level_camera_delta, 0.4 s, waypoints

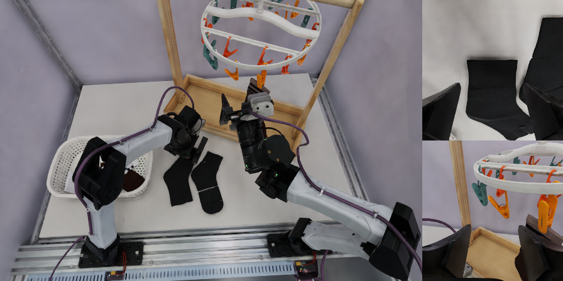R 57 490 436, -20 -33 92, 98 -1 20, 63. L -113 850 452, 13 95 27, 90 0 -44, 83. Camera 888, -2 85 52, 100 2 0

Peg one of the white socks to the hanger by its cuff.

R500500500500500500501 L472418492513511492499
